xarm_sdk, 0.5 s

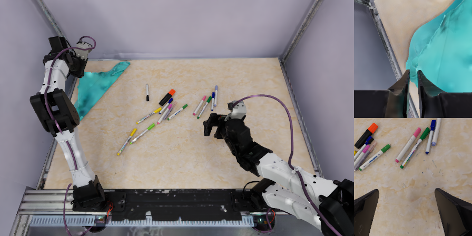R 283 -155 116, 90 22 -38, 12 -95 -28, 87. L 579 474 98, 64 3 -77, -34 -89 -32, 9. Camera -109 -21 856, 49 3 -87, 0 -100 -3
right.set_servo_cartesian([283.3, -154.9, 116.2, -143.3, -61.8, -26.2])
right.set_gripper_position(850)
left.set_servo_cartesian([578.8, 474.3, 97.7, -157.7, -33.7, -33.9])
left.set_gripper_position(92)

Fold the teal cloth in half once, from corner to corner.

right.set_servo_cartesian([283.4, -154.9, 116.3, -143.3, -61.8, -26.2])
left.set_servo_cartesian([583.1, 495.5, 43.1, -157.1, -27.2, -29.8])
left.set_gripper_position(2)
